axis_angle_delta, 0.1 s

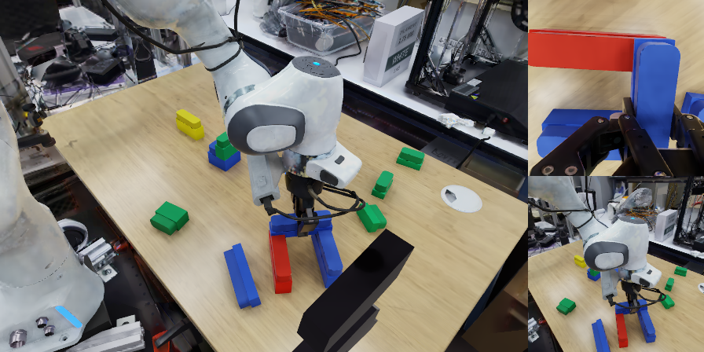R 450 -139 67, 0 0 -100, 42 91 0, 32. Camera 138 -487 624, 40 62 -68, 84 -54 0

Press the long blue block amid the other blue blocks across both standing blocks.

position: -0.1 0.0 -0.8; rotation: 0.24 0.87 -0.43 0.3; gripper: 0.0
